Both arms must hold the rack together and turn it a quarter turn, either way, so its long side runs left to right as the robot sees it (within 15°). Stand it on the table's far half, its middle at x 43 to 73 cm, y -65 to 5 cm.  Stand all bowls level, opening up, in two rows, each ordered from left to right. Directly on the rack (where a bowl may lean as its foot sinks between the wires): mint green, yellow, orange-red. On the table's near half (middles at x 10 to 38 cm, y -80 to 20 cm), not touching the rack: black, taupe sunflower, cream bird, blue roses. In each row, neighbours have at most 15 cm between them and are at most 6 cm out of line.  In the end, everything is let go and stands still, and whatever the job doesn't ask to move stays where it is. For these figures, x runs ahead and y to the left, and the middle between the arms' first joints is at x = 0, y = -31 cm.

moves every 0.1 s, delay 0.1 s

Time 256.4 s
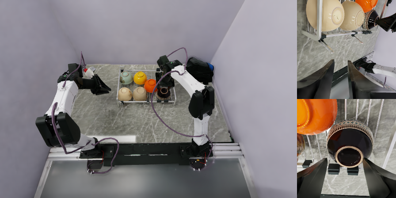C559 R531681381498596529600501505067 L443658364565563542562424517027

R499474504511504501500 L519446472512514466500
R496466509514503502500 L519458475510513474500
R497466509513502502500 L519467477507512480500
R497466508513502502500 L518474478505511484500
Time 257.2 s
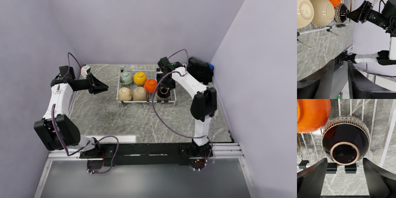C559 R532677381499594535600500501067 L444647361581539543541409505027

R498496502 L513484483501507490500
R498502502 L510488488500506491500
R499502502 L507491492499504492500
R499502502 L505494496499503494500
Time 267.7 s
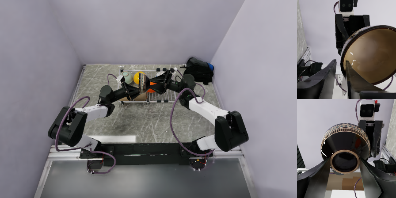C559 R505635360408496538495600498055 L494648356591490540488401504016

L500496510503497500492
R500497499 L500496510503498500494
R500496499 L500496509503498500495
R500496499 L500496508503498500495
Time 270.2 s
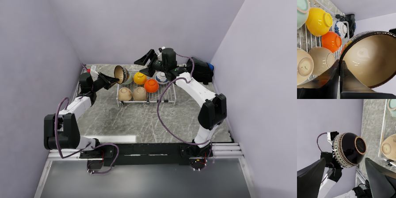C559 R485635390424534555544590504075 L447659384553528580548412499007

R509586499502499437500 L420526463487496542495
R520583490501495436500 L427523446484501539495
R527578486502492436500 L434520434481505537495
R534573481501488437500 L445519420478509533495
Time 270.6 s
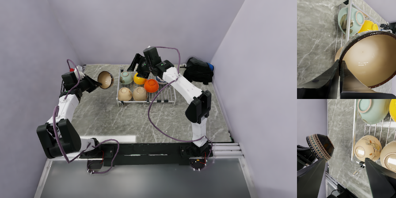C559 R479647389441559555574566508075 L422664378529551581577437512007

R539570477501486437500 L454518411475512529495
R541568479499486442500 L468514403473517524495
R542567482498487448500 L478512398471519520495
R540560490496490459500 L493515396471522514495
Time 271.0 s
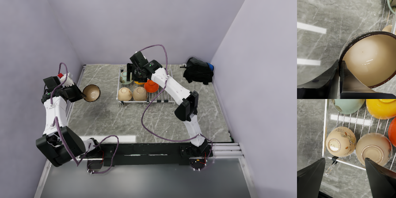C559 R480662382467579552594526521075 L399668353508577564595475519007

R537552496496494469500 L504520397471524509495
R533537501497496477500 L514538426479520502495
R529527502498497482500 L521556456486515496495
R528525501497497483500 L525565479492510492495
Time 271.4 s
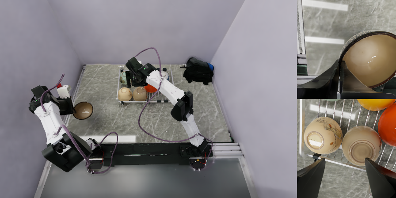C559 R482669381476583550596513524075 L394675331503589545599493508007

R527525501497497484500 L522561491496506491495
R527525501497497484500 L516542500501503493495
R526525501497497484500 L513531504502502494495
R524523500497498486500 L515520502502501493495
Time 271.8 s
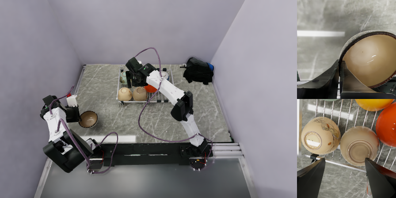C559 R483670380478584550596510525075 L396688328506591540600492505007

R519518501497498489500 L517514500501501492495
R514511502498499493500 L519510497500501491495
R507503502 L521510496499501490495
R501498501 L522510494498501490495
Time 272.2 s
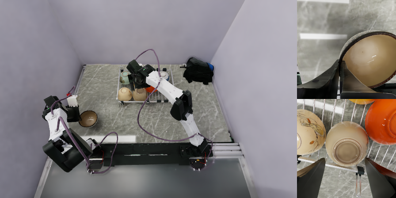C559 R489676381488588547596499526075 L394690330503590543600494504007

R497495500 L522510494498501489495
R496496499 L521509494498501490495
R496496499 L517505496500500491495
R496496499 L514502498500500492495
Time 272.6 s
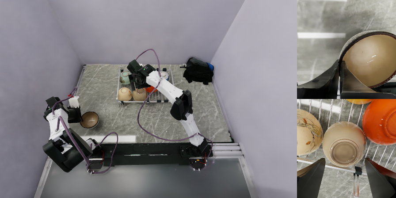C559 R490676381488588547596499527075 L397693329508591541600491503007

R497496499 L510500499500500494495
R497496500 L506499500500499496495
R497496500 L502499500
R497496500
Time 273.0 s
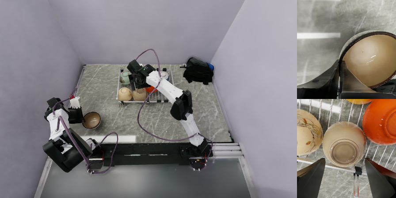C559 R490676381488588547596499527075 L400693329512590541599485503006

R497496499
R497496500 L498499501
R497496500 L498499501
R498496500 L498499501
R498496500 L498499501
R498496500 L498499501
R498497500 L498499501
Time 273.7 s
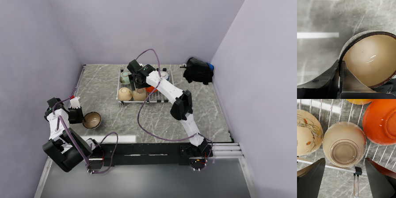C559 R490676381488587547596499527075 L400693328513591540599484504006

R499497500 L498499501
R499497500 L498499501
R499497500 L498499501
R500497499 L498499501
R500497500 L498499501
R500499500 L498502501
R499501500 L498505502
R499503501 L499508502499500501495
R499505501 L499511502
R500506500 L500510501
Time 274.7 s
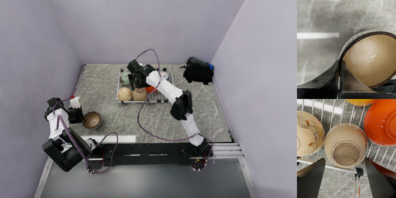C559 R489675381486587548596501526075 L400693329513590541599484503006

R501506499 L500512499
R502506498 L500514497
R502505498 L501517496
R502505498 L501518496
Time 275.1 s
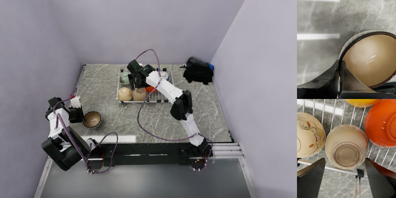C559 R488676382486587548596501526075 L400695330513590541599485503006

R502504498 L501518496
R502503499 L500517497
R501502499 L500517497
L500514497
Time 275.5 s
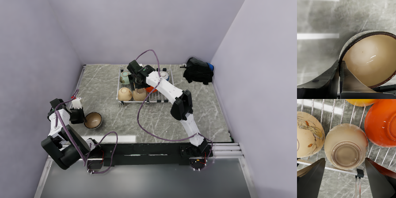C559 R489677381487587547596500526075 L400698330513590541599484503006

L500512496
L501510496
L501510496
L501510496
L501510496
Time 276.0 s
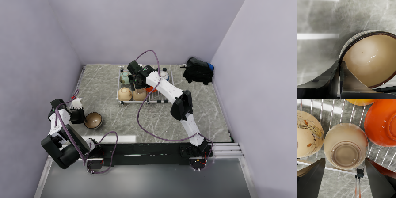C559 R489677381487587547596500526075 L400699330513590541599484504007

L500500500500500500495
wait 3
R500503500 L500500500500500500519
R500506500 L500500500500500500519
R500509500 L500500500500500500517
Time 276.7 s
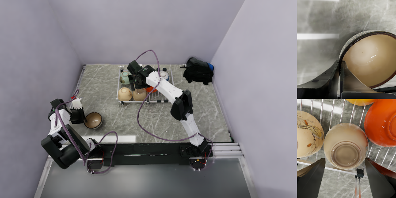C559 R489678381487587547596500526075 L400699330513590541599484504023

R499510501
R498510502
R498506502
R498506502
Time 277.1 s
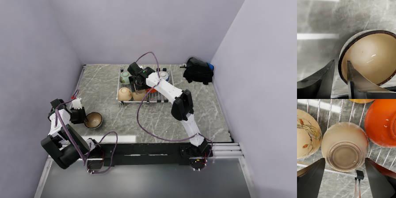C559 R489681381488588546596500526075 L400699330513590541599484504024

R498506502
R499508502
R499509502
R498509502
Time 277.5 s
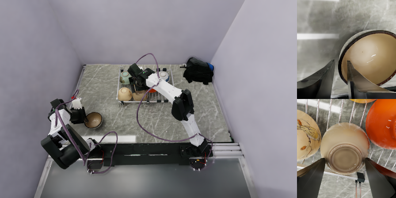C559 R489683381488588547596500526075 L400699330513590541599484504024

R498505502
R500500500
hold
hold
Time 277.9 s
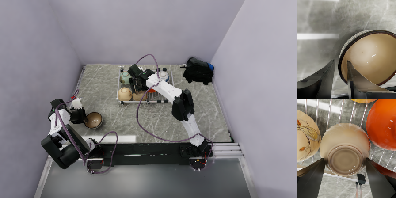C559 R489683381487587547596500526075 L400699330513590541599484504024

hold
hold
hold
hold
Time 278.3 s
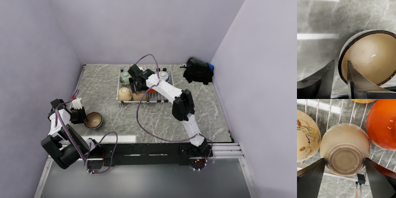C559 R489683381487587547596500526075 L400699330513590541599484504024

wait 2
R500500500500500500470 L499489500500500500530
R500500500500500500470 L497478499500500500530
R500501500499500500475 L495455499500500500522
R500506500499500499486 L494437499
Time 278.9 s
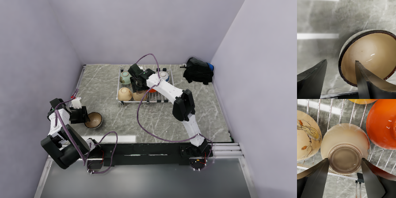C559 R489682381486587548596501526061 L399695331513590541599484504054

R499498499499500499485 L502438518507494496500
R498490499499500499485 L510449535512489491500
R499472498 L525470553518484481500
R500455497500500501490 L533478569523482475500
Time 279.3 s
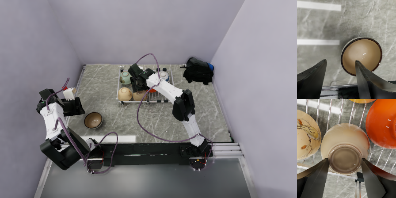C559 R489680381487587547597500526061 L399678340512585551598481508054

R501443495500502512490 L539479579526482470500
R504439491498504522490 L544478580528483466500
R507446486494505532490 L553476571526487461500
R509440488494507541490 L558471564525491458500
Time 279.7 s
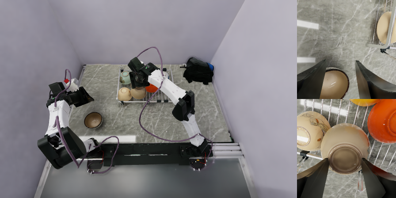C559 R489668377477587545596512525061 L413675360526567570586452514054

R506438494497509548490 L563465551522496456500
R498438498499509553490 L567461540520501455500
R490443499501508555490 L571458522516506454500
R486446499501507556490 L573455509514511454500
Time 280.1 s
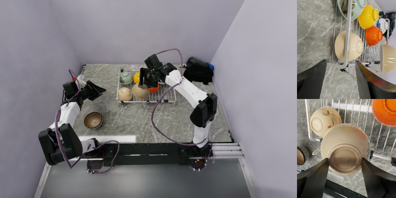C559 R497658373453577543587548510061 L434670372547540578559419506054

R486445499502506556490 L573453491510516455500
R489441499504506556490 L573451479507520456500
R493436496505504555490 L570451463503524459500
R497432494507503554490 L567452452500528461500
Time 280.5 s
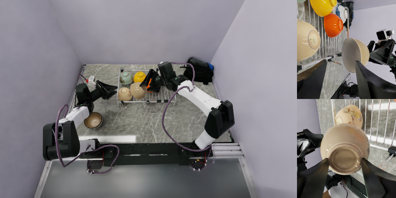C559 R498656369431555547560580496061 L458661367572513568520402497054

R502431489507501553490 L558457449498527466500
R506431484508499551490 L550462451497525471500
R510434480508497546490 L538470469499516480500
R512435477509496542490 L530475486501509487500
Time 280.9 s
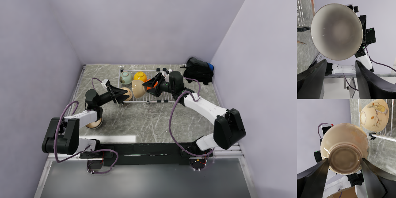C559 R500652365419530551529595490061 L474654354588495547493400502054

R512439478510495535490 L516483498502502493500
R512444479510495529490 L506488505502498496500
R508451486511495521490 L498488509503495497500
R506459492510497515490 L497488510504494498500
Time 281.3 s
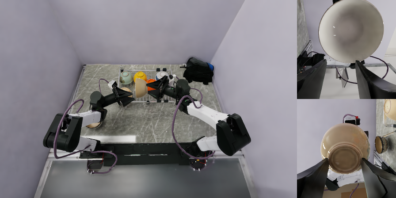C559 R503643358413505549501599490061 L481651349592491539487401506054

R504466497510498510490 L497488510505494498500
R504473499509499507490 L497488510505494498500
R504477499508499506490 L497489508505495498500
R504478500508499506490 L498492505503496499500
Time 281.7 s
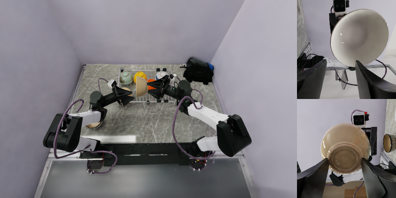C559 R503640357412500548496600492061 L481650351590489541486401503054

R503479499507499505490 L498496503
R502483499506500504490 L499498501
R500488499504500502490
R500492500503500501490
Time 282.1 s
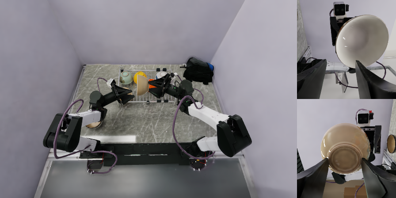C559 R504636357412495547492600497061 L480649352589487543485401502054

R499496501
R499498502
R499499502 L500502500
R499499502 L500503500
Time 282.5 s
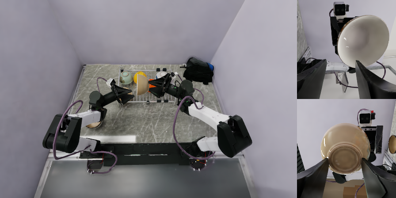C559 R504635357412494547492600498061 L480648352589487543485401501054

R499499502 L500503500
R499499502 L501502500
L501502499
R500502501
